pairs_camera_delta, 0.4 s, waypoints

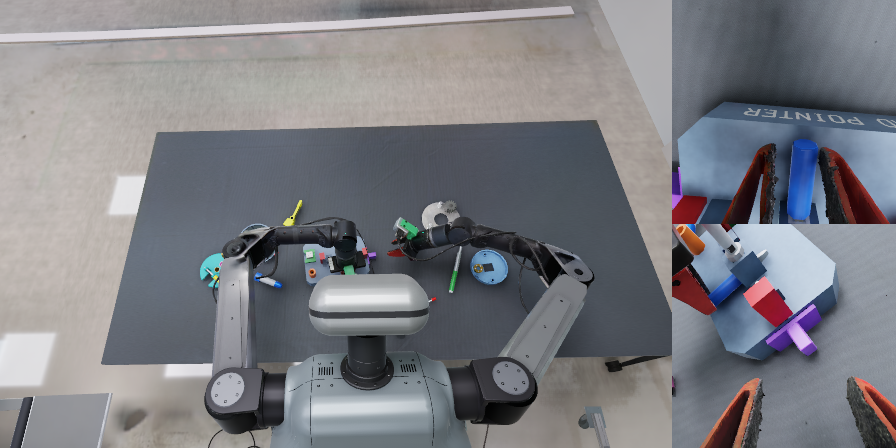R 179 76 1150, -71 24 66, 40 -63 67, 40. L 37 152 1163, 5 53 85, -98 19 -6, 23. Camera 1189, -2 -40 -92

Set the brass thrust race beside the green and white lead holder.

R: position x=-1 y=+0 z=-2 rotation rx=+0.1 ry=-0.2 rz=-0.5 grip=+1 | L: position x=-3 y=-1 z=-23 rotation rx=-0.3 ry=-0.6 rz=+0.0 grip=-1
